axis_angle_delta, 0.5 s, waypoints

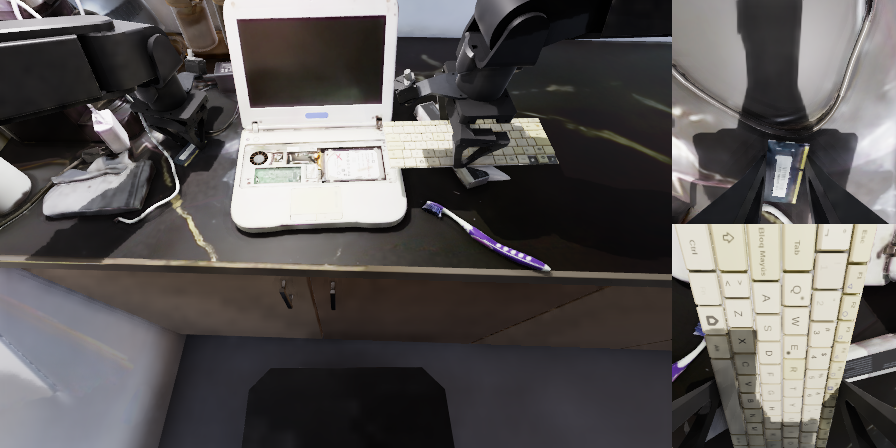R 556 -151 83, 4 1 -100, 100 4 4, 90. L 626 290 12, 1 0 -100, -26 -97 0, 31. Base. Camera 218 26 407, 50 0 -86, -1 -100 -1

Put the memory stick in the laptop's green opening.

right position: 0.0 0.0 0.0; rotation: -0.04 0.40 0.92 0.1; gripper: 5.0
left position: 0.0 0.0 0.0; gripper: 2.4
base: 0.0 0.0 0.0
